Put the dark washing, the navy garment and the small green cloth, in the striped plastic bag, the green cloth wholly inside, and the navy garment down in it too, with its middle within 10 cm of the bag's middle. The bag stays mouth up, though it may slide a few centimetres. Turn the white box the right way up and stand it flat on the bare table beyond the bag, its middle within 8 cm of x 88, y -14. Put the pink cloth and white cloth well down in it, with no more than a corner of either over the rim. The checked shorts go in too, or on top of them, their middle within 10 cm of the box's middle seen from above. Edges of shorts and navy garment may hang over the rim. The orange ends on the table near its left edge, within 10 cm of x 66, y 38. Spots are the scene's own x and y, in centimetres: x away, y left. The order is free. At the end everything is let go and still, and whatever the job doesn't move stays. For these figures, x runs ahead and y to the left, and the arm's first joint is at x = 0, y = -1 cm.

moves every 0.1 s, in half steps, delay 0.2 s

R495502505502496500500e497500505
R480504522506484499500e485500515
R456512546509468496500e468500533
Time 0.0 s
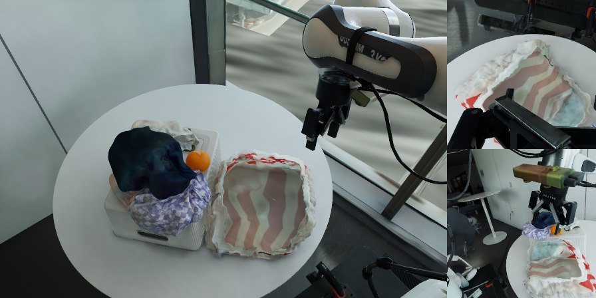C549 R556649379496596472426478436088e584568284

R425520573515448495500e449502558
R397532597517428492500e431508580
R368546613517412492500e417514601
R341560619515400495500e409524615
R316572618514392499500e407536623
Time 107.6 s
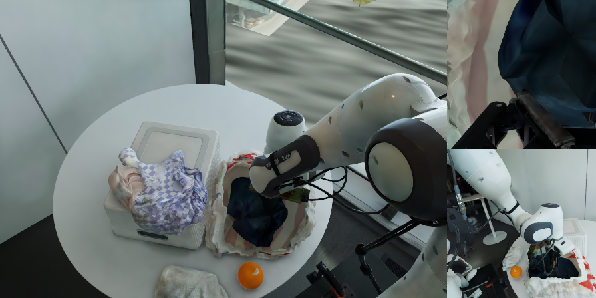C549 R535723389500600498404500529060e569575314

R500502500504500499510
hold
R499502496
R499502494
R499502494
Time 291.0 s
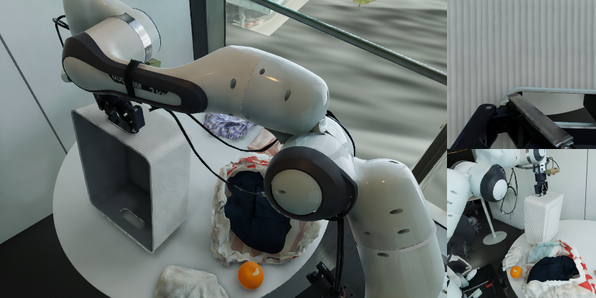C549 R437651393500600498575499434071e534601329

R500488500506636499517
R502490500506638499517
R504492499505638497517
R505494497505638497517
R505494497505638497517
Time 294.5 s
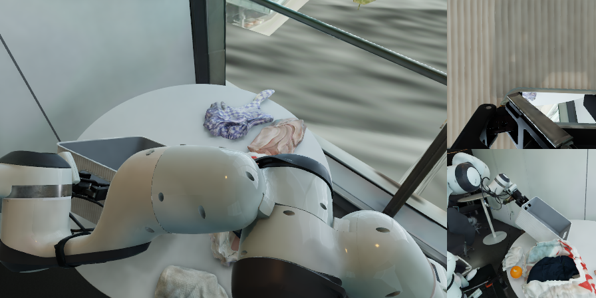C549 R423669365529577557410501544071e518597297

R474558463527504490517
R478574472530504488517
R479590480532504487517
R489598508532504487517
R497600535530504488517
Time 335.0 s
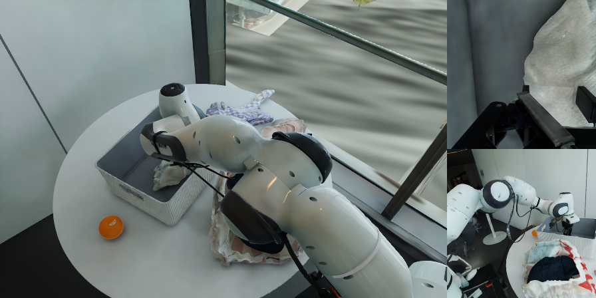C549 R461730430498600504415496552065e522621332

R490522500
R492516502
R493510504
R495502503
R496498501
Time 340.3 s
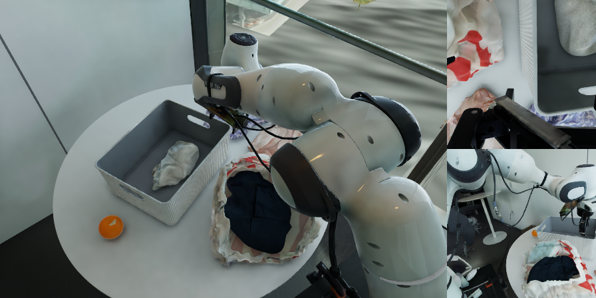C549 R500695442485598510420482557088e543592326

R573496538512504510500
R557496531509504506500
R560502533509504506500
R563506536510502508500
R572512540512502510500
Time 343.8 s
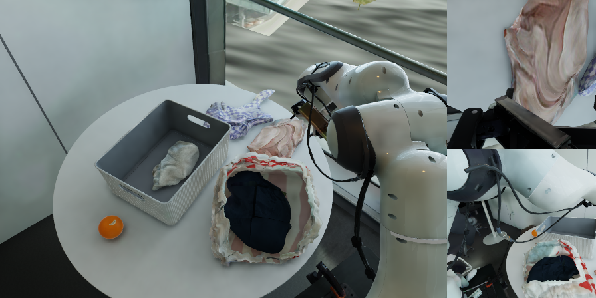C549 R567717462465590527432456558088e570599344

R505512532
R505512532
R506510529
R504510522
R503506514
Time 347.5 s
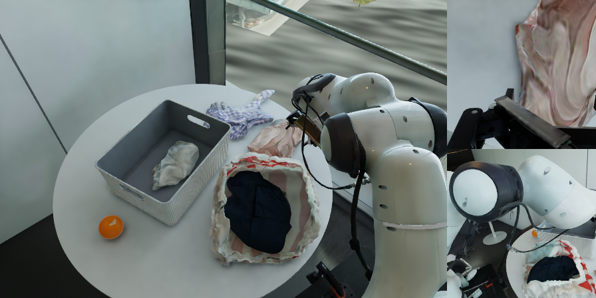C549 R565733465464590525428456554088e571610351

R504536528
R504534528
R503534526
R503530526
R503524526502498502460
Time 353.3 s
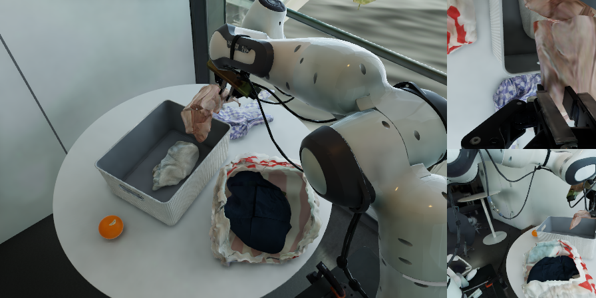C549 R497669449470594517421465551025e552586325

R436482495503502493490
R429482494503502495490
R425482493503502495490
R416480491501502496490
R432480496
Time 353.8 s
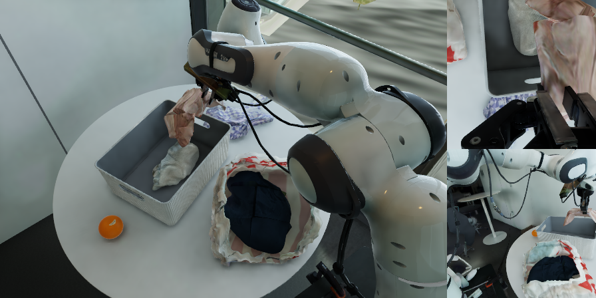C549 R484669445472595516420468551025e547588324

R427480495503502495490
R425482495503502493490
R414482491503502493490
R428482497
R428496497503502495490
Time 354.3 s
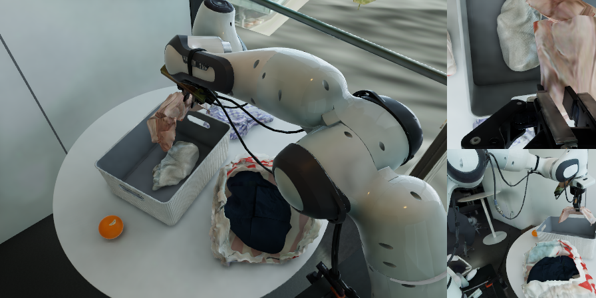C549 R470669441474595514419470550025e542592325

R430510498
R425518495501502496490
R434538497
R445554499503502495490
R458560505505502497490
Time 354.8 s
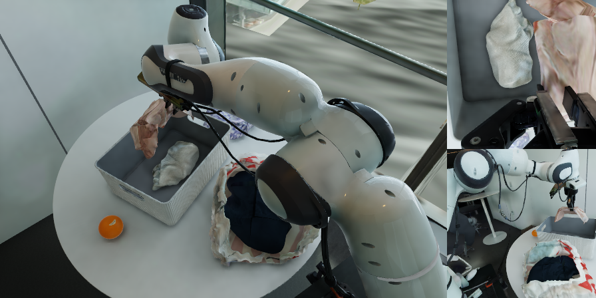C549 R456673437475596512418473550025e536597326

R473566510506502499490
R482568514508502500490
R489562515508502500490
R494564511507502503490e499516513
R495568507507502503490e499514513
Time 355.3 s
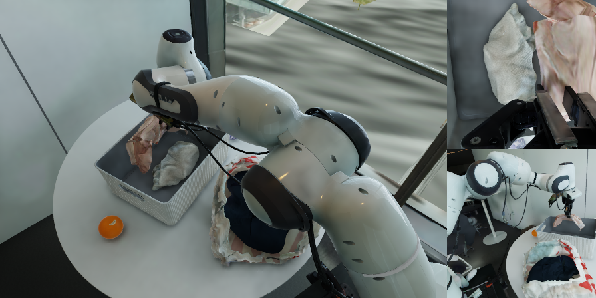C549 R451689435478597510417476550025e531604329

R499562506507502503490
R502564508507502503490
R502566508507500503490
R499560506507500503490
R499564506507498503490
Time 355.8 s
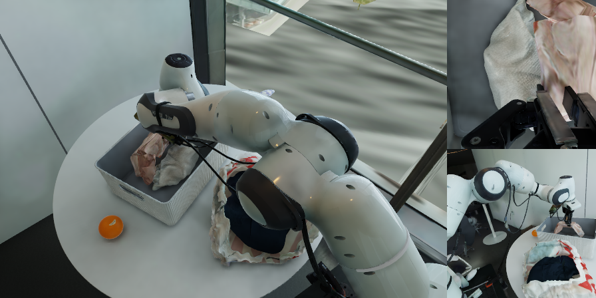C549 R451706435479597511417476551025e529610331

R500560508507498503490
R498554509507498505490
R498542509505498505490
R496530509505498505490
R493518507505498505490
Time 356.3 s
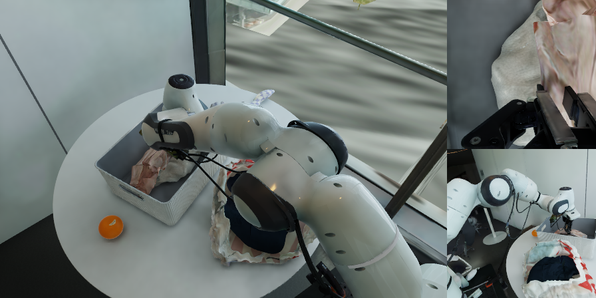C549 R452722434480597511417477551025e527615334

R491510508506498507490
R489506508506498507490
R491506508505498505490
R493508507505498505490
R493508507505500505490
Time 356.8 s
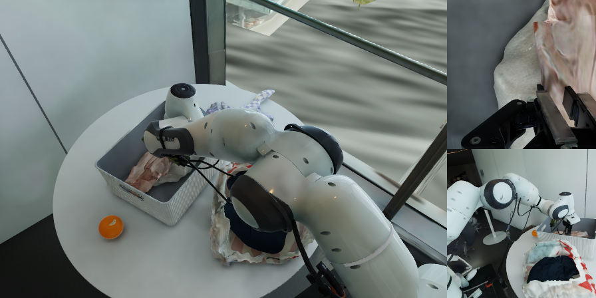C549 R453727434480597511417477551025e527618335

R493510507503500505490
R493508507503498505490
R495506507503498505530
R495506507503498504530
R495504505503498504530
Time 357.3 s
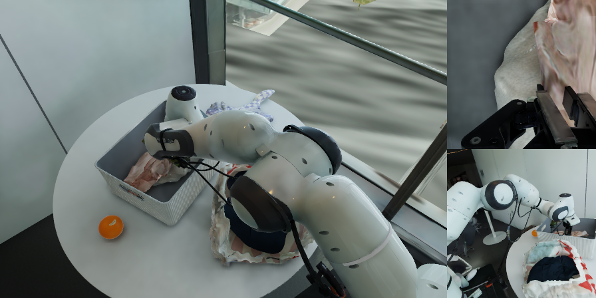C549 R453729434480597512417476551025e527619335

R493500507505498503521
R491492508505498505512
R491486508505500505500
R493488506
R496490503
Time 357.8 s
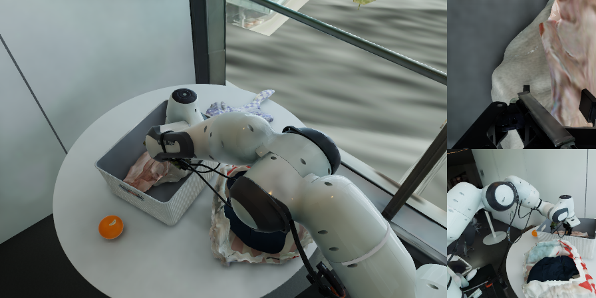C549 R452731435479597513417475550055e526620336

R500492498
R502494498
R502494498
R501494496
R501496496
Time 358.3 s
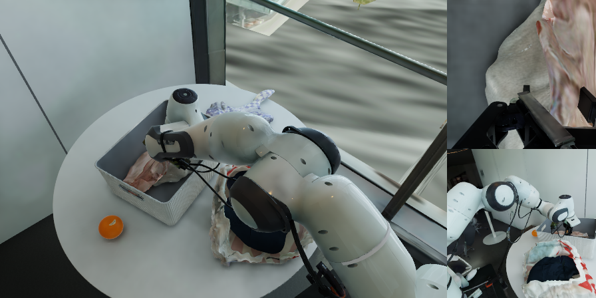C549 R452730435478597514417474550055e526620336

R503498495
R503500495
R505502495
R505502495
R503500495
hold
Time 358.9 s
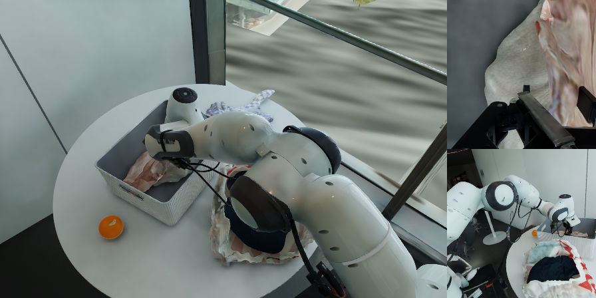C549 R452729435478596514418474550055e527619335

hold
hold
hold
hold
hold
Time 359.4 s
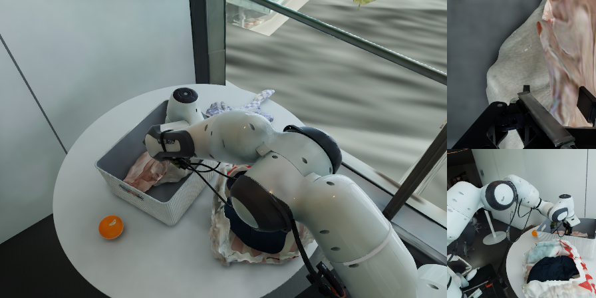C549 R452729435478597514418474550055e527619335

R500472500
R500444500
R500400500
R504368497
R519348504499504496500
R533344510501506496500
R554380524503512493515
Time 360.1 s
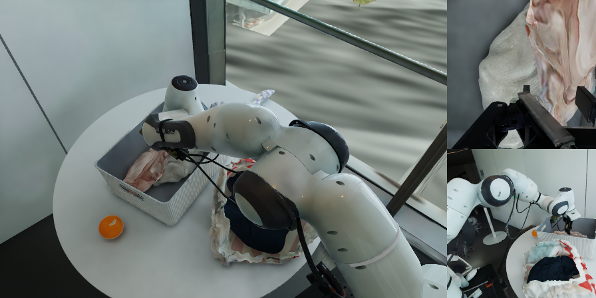C549 R450716436475596513418472550055e529613334

R570416534503518493515
R580448543505522493512
R584480550505524495514
R587496556505524497511
R586502562507526496511
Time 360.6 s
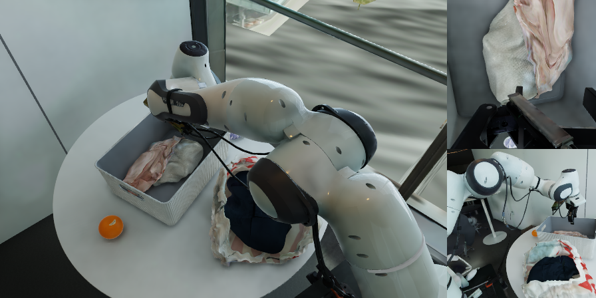C549 R460694442476596516422471555070e535603330

R563504550508520498505
R560502551508520500506
R560498551508522500506
R569496559509524502506
R555496548507520503500
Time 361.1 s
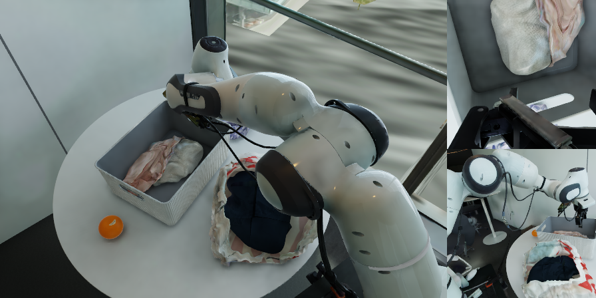C549 R474695450478595521428470563085e538601332

R558496551507520503500
R560496553507522505500
R568498562509524504500
R551498551507520505500
R554504552507520505500
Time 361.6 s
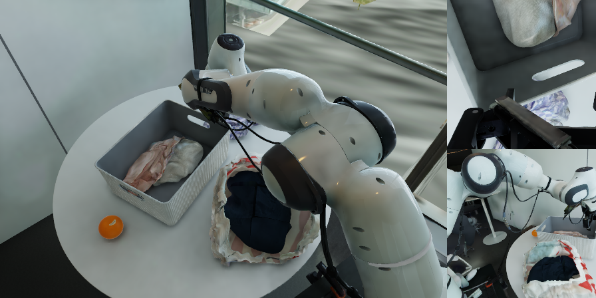C549 R485694458479594526435467568087e541601334

R554510556507522505500
R564516564509524504500
R551516557509520502500
R551526561509520502500
R552534563509520502500
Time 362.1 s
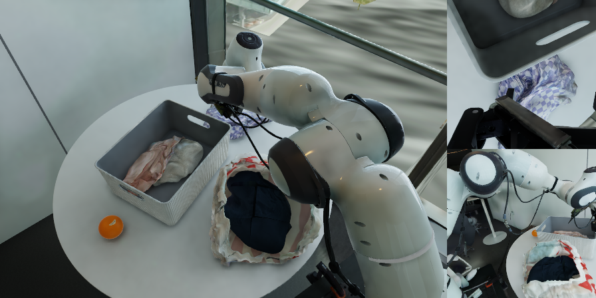C549 R499695466480593531445463575087e544602337

R557542570509522504500
R544536562509518502500
R544540564509518504500
R543544569511518504500
R548550574511520506500
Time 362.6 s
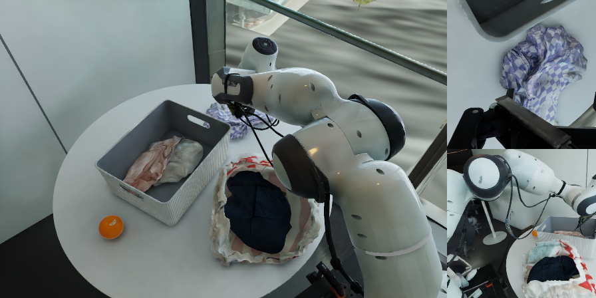C549 R509700472481592534452461579087e546605340

R534542564509514504500
R534548566509514504500
R530546567509514504500
R530546567509514504500
R527544564509514504500
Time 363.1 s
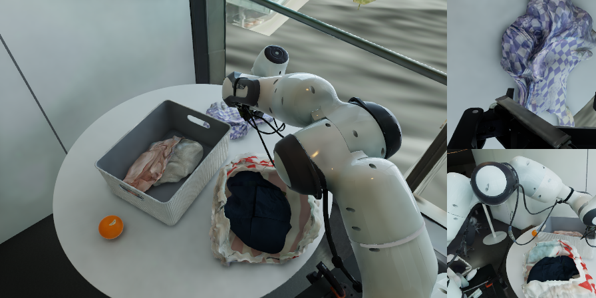C549 R519707479482591538460458582087e548610344

R516534556509510504500
R511528551509508504500
R505524546507508505500
R503522544507508505500
R503520542507506503500
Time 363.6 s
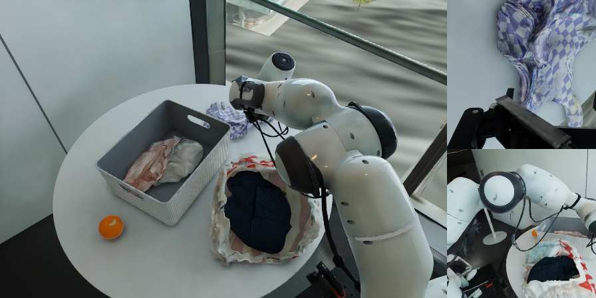C549 R526713484483590541466456583087e550615348

R502518540507506503500
R502518538507506503500
R501518536507506503500
R501518536507506503500
R497516533507506503500
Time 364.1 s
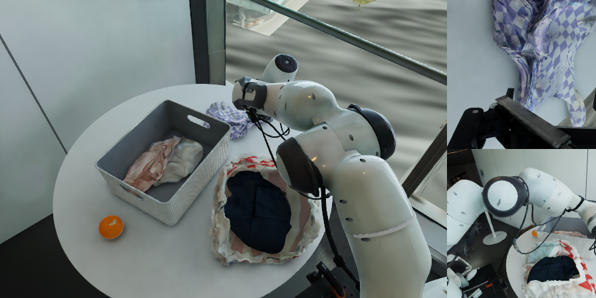C549 R529715487484589542468455583087e551618350

R492512530507506503500
R490510529507504503500
R489508527505504503500
R489508525505504503500
R491506524504504501500
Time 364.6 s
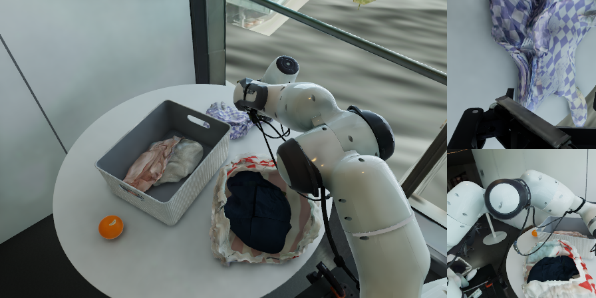C549 R530717488484589543469454583087e551620351

R490506522
R492502520
R495498513
R500496508
R503494504
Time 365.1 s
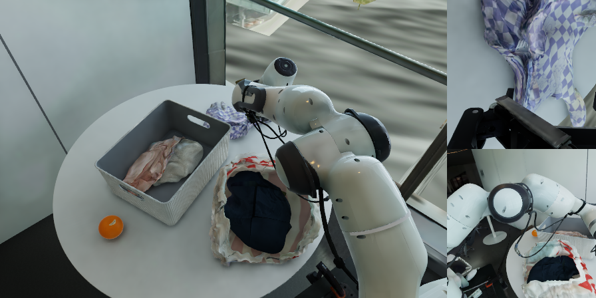C549 R528718491484588545471452583087e551623352

R504494499
R504496497
R503500493
R503500493
R503500493
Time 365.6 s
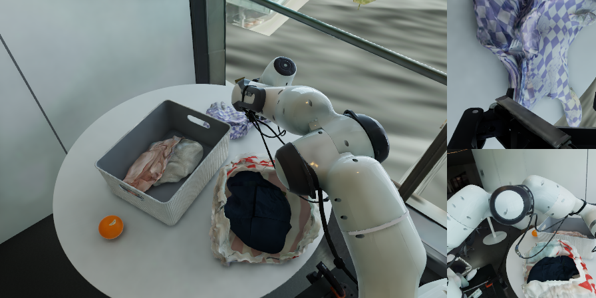C549 R528718492484587546471451583087e551624353

R503500493
R501500494
R501500494
R500502492
R500500492
R501500494
R499498494
R499498496
R499498496
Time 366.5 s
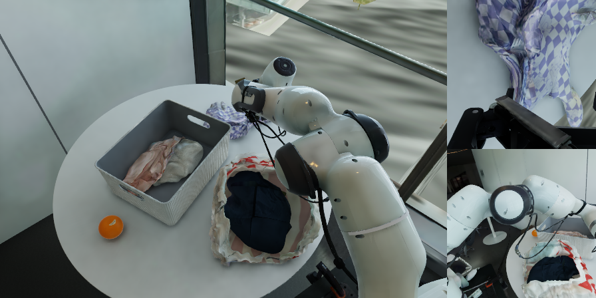C549 R528718492484588546471452583087e551624352

R501498496
R501496496
R500496498
hold
hold
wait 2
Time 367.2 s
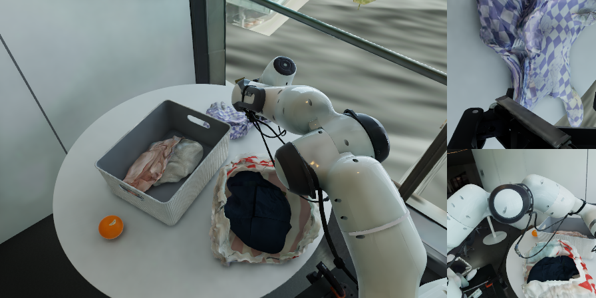C549 R528717491484588545471452583087e551624352

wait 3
R497524507500498502500
R493546514500496502500
R490570522
R488584531502494502500
R489572537504494501500
R490564541506494501500
R490554541507496503500
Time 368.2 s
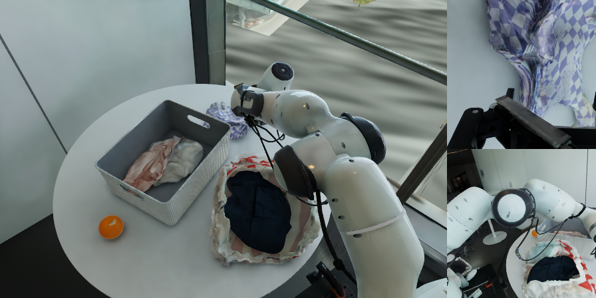C549 R527727491484589543470454584087e551629354

R490546539507496503500
R491540537505498505500
R493536534505498505500
R494532530505498505500
R494528528
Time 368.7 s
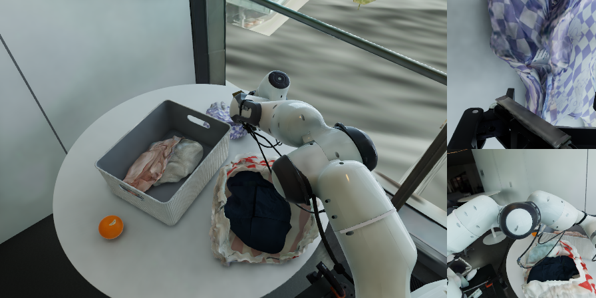C549 R527734493484589543468454583087e551637356

R493528526
R493528524
R495526524
R494520522503500504460
R496514519503500504460
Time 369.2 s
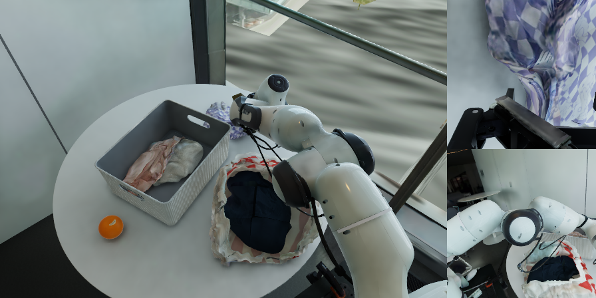C549 R526737495484588544468453582087e552642357

R495510517503500504460
R497508517503500504460
R499508515503500504460
R499506515503500504460
R495500513503500504460
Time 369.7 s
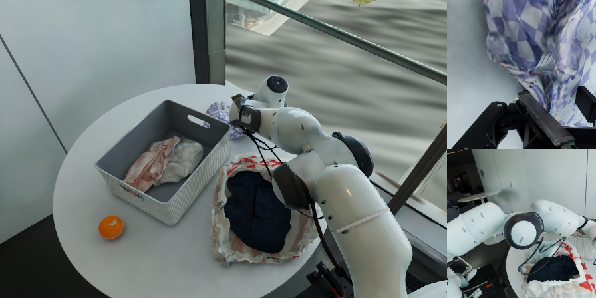C549 R526739495484588544468453582051e552645357

R494500509502500502464
R493500506502500502473
R494500501500500502480
R496500499500500500482
R497500496500500500483
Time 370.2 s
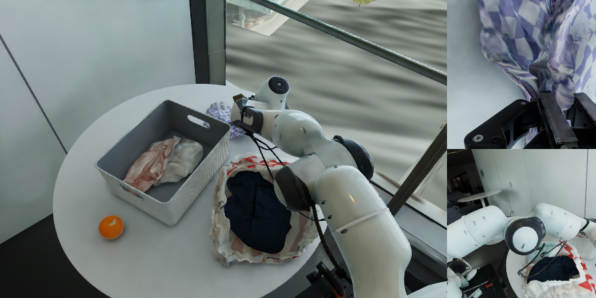C549 R526740497483588545469452582018e554648358

R497498496500500500483
hold
hold
hold
hold
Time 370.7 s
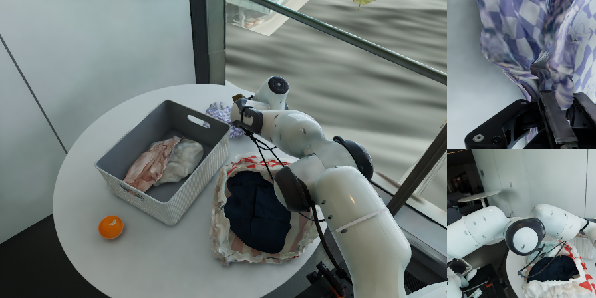C549 R526740498482587545469452582018e554649358

hold
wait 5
R504498497
R504498497
R504498499
hold
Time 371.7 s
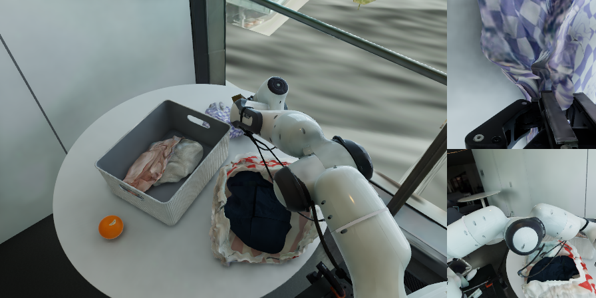C549 R525740497483587545469451582017e553649357

hold
hold
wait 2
R502470502
R502442502
R500398502
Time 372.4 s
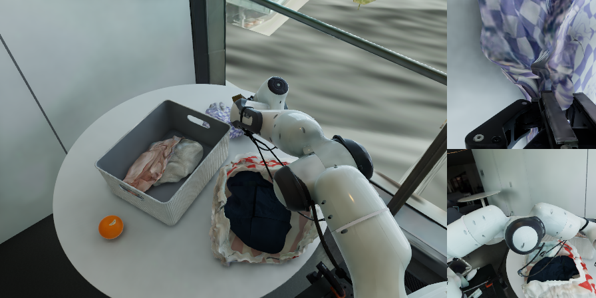C549 R526739497483588545469452582017e553646357

R500364498
R498346492496496499490
R501338485493496497490
R498340480493496497490
R495344476495496495490
